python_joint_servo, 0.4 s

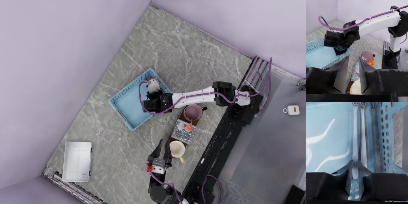R joints 36 132 105 -50 33 61, 428 -77 31, 48 -32 -81, -50 -86 5, 13. L joints -7 65 44 23 61 -17, 283 113 309, 37 -93 4, -90 -35 25, 26. Camera 337 130 1233, 8 -15 -99, -86 -50 1
right.servo_j([0.629, 2.300, 1.830, -0.867, 0.578, 1.068])
right.gripper.move(0.013)
left.servo_j([-0.125, 1.136, 0.772, 0.410, 1.065, -0.301])
left.gripper.move(0.026)

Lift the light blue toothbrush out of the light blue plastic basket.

right.servo_j([0.715, 2.131, 1.771, -0.814, 0.899, 1.075])
right.gripper.move(0.000)
